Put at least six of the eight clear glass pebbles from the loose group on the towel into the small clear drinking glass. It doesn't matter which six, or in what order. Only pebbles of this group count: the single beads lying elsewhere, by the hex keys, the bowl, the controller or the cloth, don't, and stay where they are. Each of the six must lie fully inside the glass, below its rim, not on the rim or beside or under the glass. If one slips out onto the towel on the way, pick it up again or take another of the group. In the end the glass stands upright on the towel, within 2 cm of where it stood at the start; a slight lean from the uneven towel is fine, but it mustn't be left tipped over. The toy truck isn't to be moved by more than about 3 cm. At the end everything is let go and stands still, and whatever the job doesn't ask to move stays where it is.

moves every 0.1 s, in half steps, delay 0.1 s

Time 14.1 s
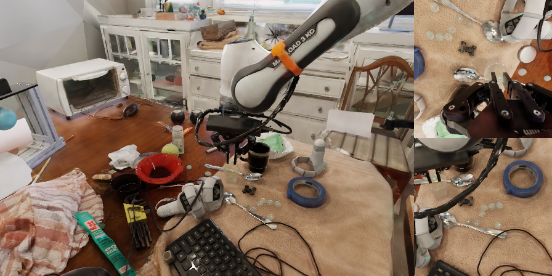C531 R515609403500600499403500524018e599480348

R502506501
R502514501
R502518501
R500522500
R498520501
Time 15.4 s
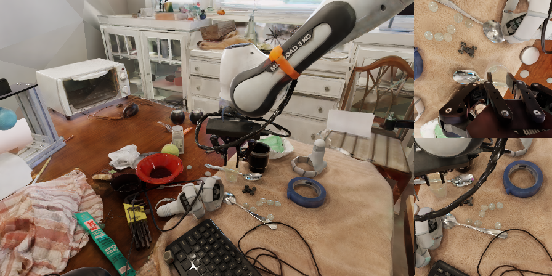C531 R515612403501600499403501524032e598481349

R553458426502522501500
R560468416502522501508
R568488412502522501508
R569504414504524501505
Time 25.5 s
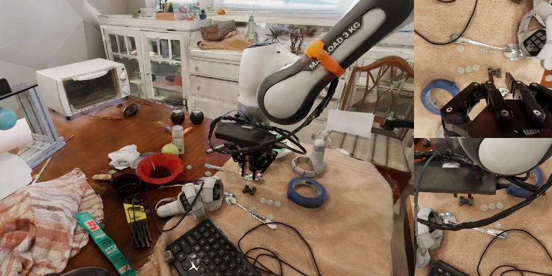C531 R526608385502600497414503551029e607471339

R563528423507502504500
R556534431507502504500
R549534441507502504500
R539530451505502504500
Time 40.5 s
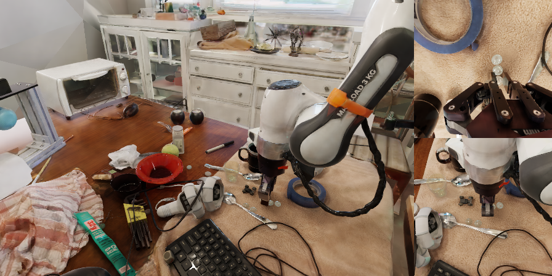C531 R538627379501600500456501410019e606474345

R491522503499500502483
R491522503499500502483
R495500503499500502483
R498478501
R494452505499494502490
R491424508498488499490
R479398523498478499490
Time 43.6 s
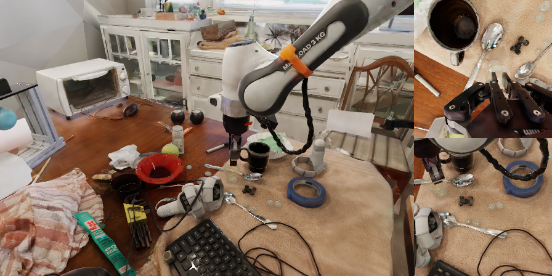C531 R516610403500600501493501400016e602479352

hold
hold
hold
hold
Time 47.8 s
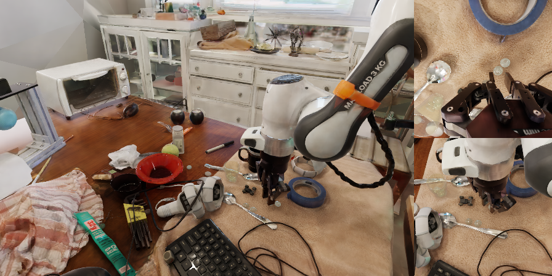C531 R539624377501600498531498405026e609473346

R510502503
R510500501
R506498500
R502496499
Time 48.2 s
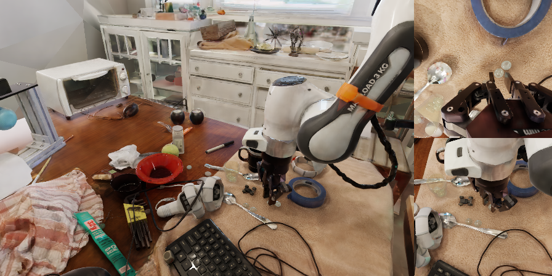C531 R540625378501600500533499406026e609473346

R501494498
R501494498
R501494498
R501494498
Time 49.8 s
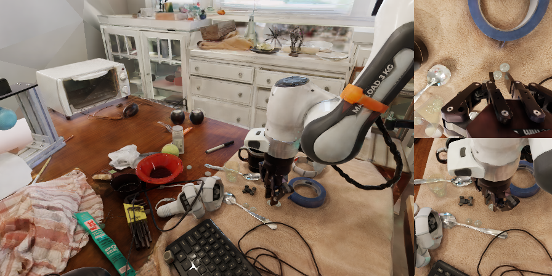C531 R542625378501600501533500405026e610472345

R491528502
R491528502
R491528502
R489526501
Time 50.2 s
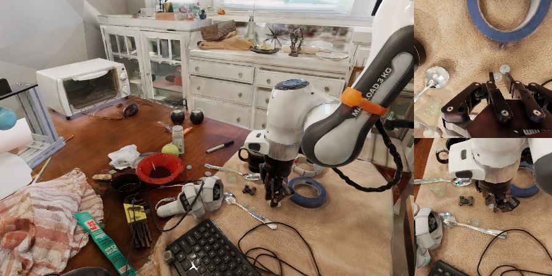C531 R542626378501600501533500405026e609473346

R489524503498502501493
R489520503498502501493
R489520503498502501474
R491520503498500501479
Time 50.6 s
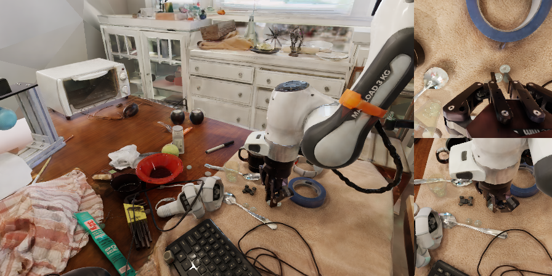C531 R542627378501600501532500405019e609473346

R491522503498500501481
R491522502498500501483
R496500501498500501483
R501478498498500499483
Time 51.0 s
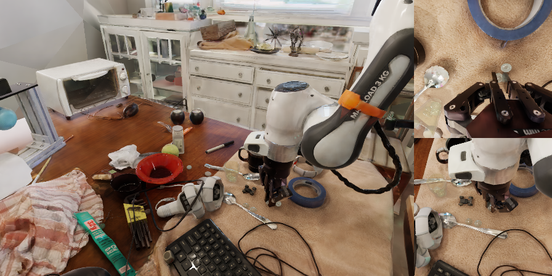C531 R541627378500600501532501405016e608473347

R500448500498496499490
R497418503498490499490
R479386523498482499490
R463362541500476500490
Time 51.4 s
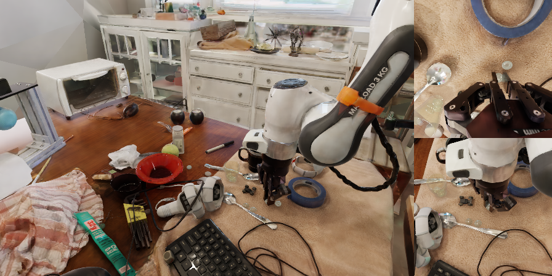C531 R540624378500600500534500406016e609473346

R451376554500474500490
R444402556498474499490
R444430554497476497490
R440460553497476497490
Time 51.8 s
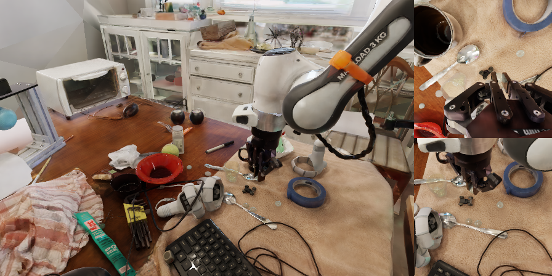C531 R532610387499600502544502410016e613470344

R437480552496478499490
R440494549496480499490
R448498543497482497490
R458500538497484497490
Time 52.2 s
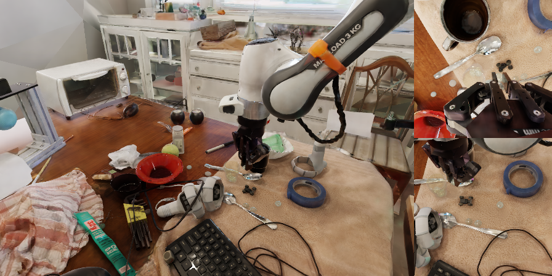C531 R525607394499600502550502414016e610473347

R466498532497486497490
R474494526499488498490
R479492521499488498490
R482488518499490496490
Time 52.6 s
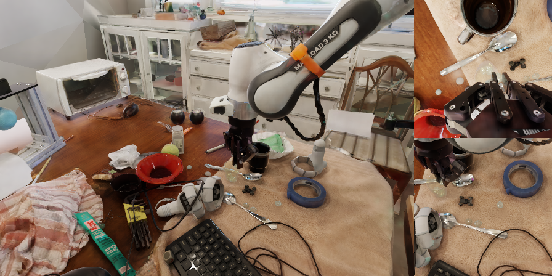C531 R519610399499600500554501416016e606477352

R485486514499490496490
R487486515501490498490
R487486515501490498490
R490484512501490498490
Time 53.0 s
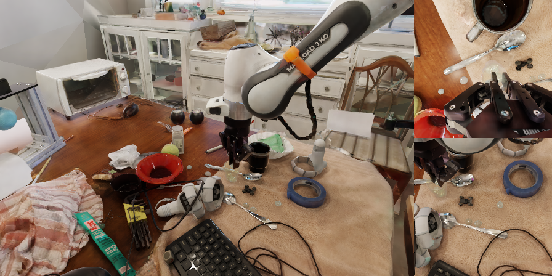C531 R516612402499600500556501417016e603480354

R495482509501492498490
R499480504501492498490
R501478502499494496490
R502478501499494496490
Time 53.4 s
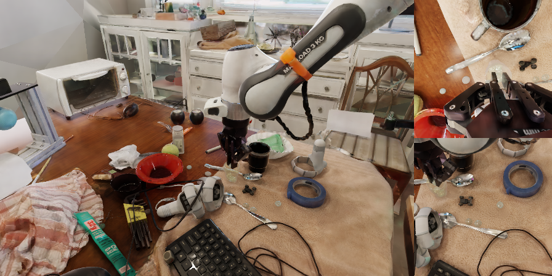C531 R515612403499600500557501418016e603481355

R501476502501494498490
R500480500
R503484497
R506488495
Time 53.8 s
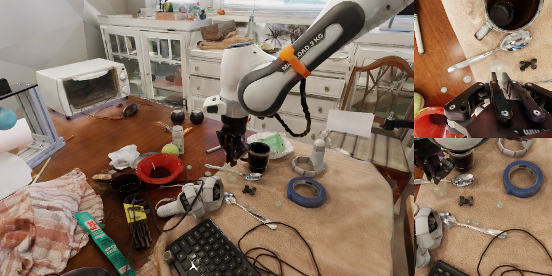C531 R515611404500600500558500419016e603481355

R506490495
R505492497
R505496497
R505500497
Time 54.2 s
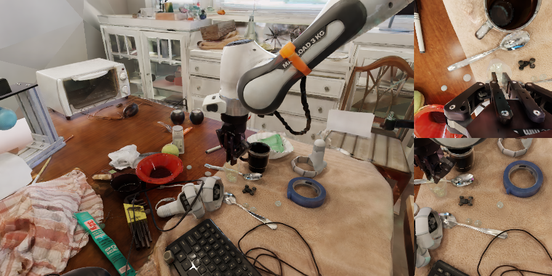C531 R514610403500600500559500419016e603480355

R506502495
R506502495
R503502497
hold
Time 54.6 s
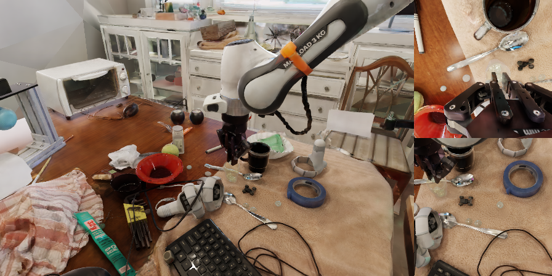C531 R515610403500600500559500419016e603480355

hold
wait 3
R495508503
R494514505
R494520505
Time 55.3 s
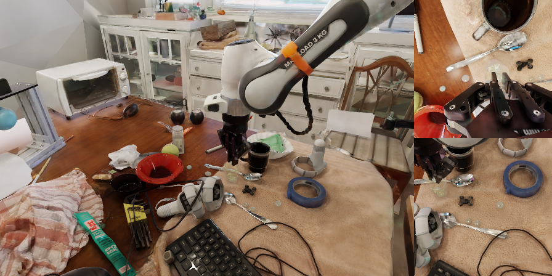C531 R515609403500600500559500419016e603480355

R494524507
R492526506
R492528506
R492524506
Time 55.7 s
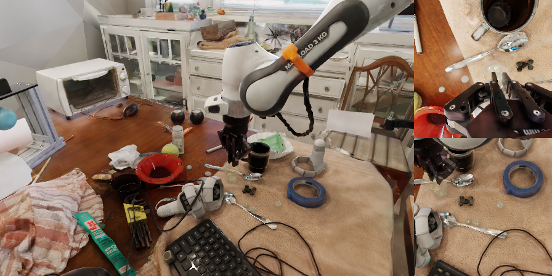C531 R516611402500600500559500420016e603480355

R491522508
R494506507500502500514
R496490505
R505474497500498500500
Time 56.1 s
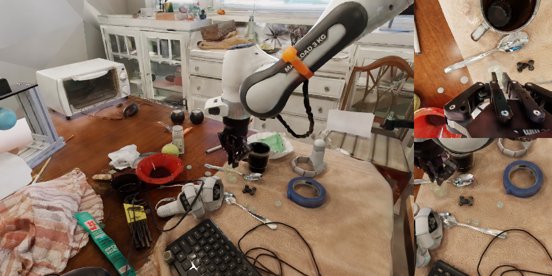C531 R516612402500600500559500420016e603480355

R514458487500496500495
R537458467501492498500
R561462447499488498504
R567472443497490497510
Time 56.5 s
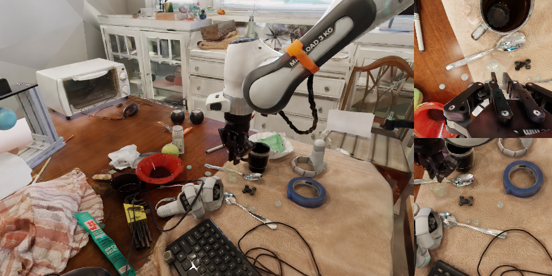C531 R516608402499600501561501421018e605478354

R573486438496490499509
R575496437498490501500
R569504437498490501500
R569514435497490503500
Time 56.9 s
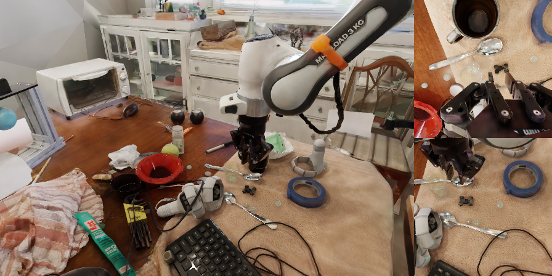C531 R527606393502600501566500425028e612472347

R567520434497490503500
R563522442499492504500
R557532448499492504500
R548538456499492504500
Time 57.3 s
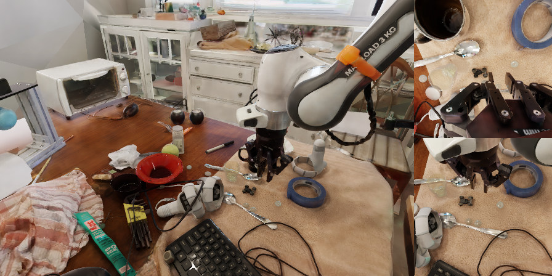C531 R537609385502600501570499428028e616469343

R540538464499492504500
R529534471499494504500
R518530482499494504500
R507526492
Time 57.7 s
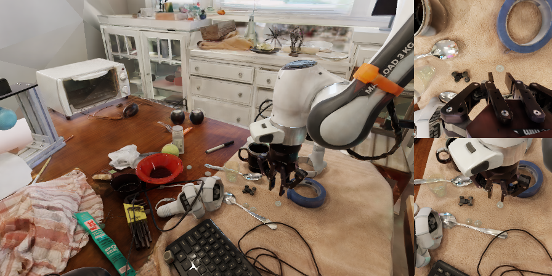C531 R545616377501600500573499431028e617468341

R500524500
R495524503501496502500
R492526506
R491528508
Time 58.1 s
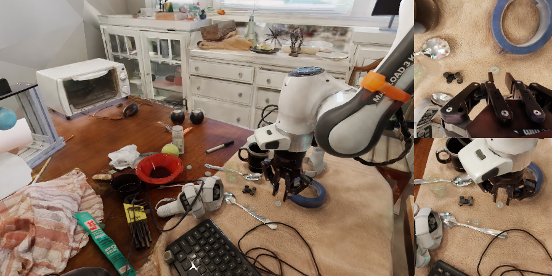C531 R547619375501600500575500433028e617468342

R491528508
R491528508500500500500
R489524507
R488518507
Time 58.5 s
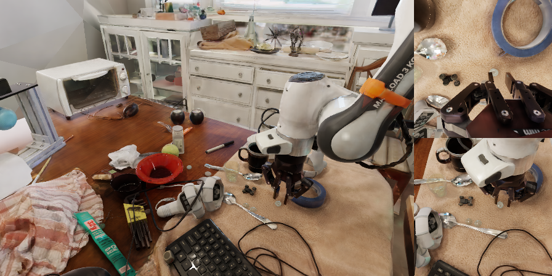C531 R548622375501600500576500435028e616469343

R485512508
R485510508
R485508508
R485508508
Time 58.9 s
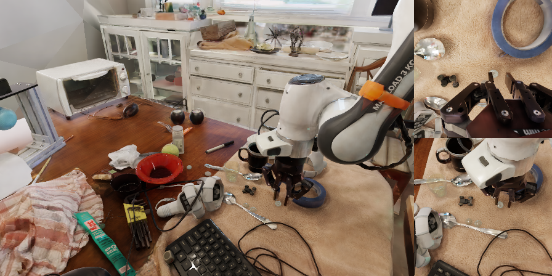C531 R548623375501600500576500435028e615469344

R486506506
R488504505
R493502502
hold
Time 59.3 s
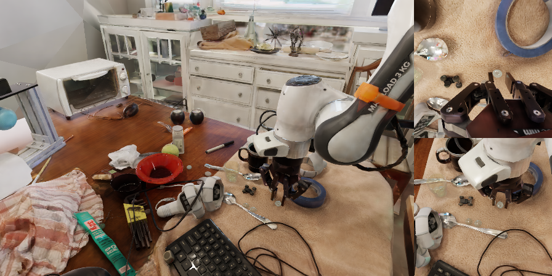C531 R546624376500600500575500434028e614470345

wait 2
R504498499
R504498499
R502498499
R502498499
R502498499
R502498499
R502498499
R504504501
R504510501
R504514501
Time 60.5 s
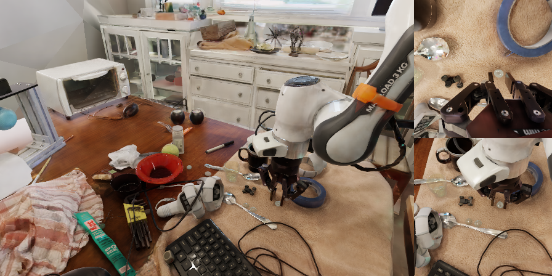C531 R546624376500600500575500434028e613471345

R502518499
R501520498
R499520498
R496520499
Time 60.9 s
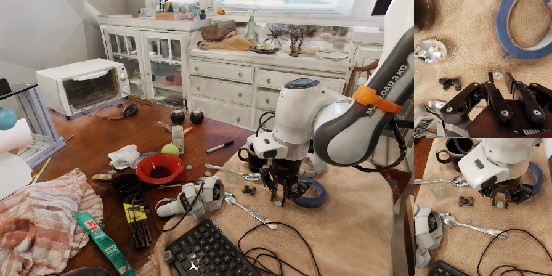C531 R547625376501600501575499434028e613471346

R496520501
R496518501
R494518500
R494516500499500504490
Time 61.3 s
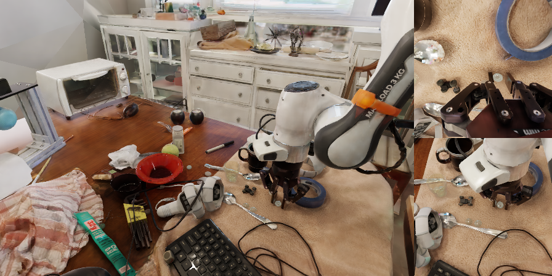C531 R547627376502600501575499434028e612472346

R496516501499500504490
R496516501499500502474
R500516500498500501481
R501516498498500501484
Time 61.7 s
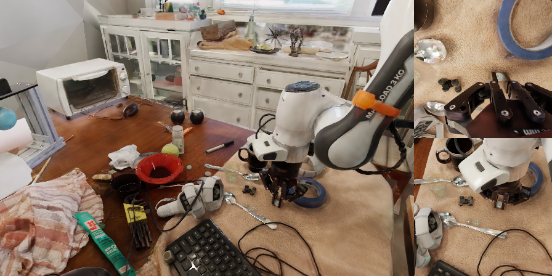C531 R546627376500600501575500434016e612472347

R501516498498500501484
R503496497498500501484
R506474495
R502442501
R496410505
R473382527
R448366547
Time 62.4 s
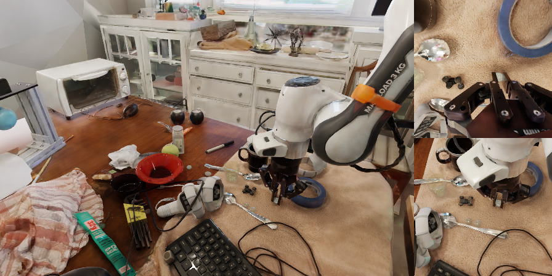C531 R545623377500600500575500433016e614470345

R432388559
R428418560
R427450558
R444474540494498498490
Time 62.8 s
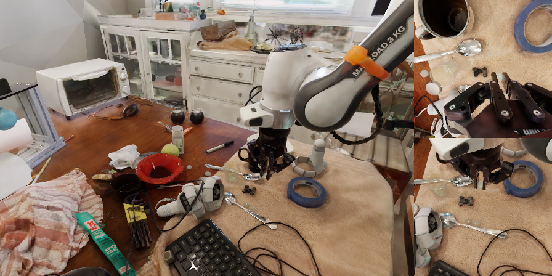C531 R537608385499600503574502433016e618468341

R439494543492498498490
R436506546492496498490
R433508551495496496490
R437508550495496496490
